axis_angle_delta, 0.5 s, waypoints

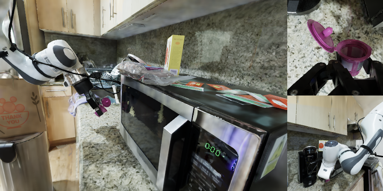R 624 100 93, 36 -36 -86, -50 -85 15, 39. Camera 315 -465 366, 70 66 -28, 70 -71 7

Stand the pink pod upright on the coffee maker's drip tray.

position: 5.0 -1.5 3.4; rotation: -0.38 -0.92 -0.01 26.4; gripper: 0.0
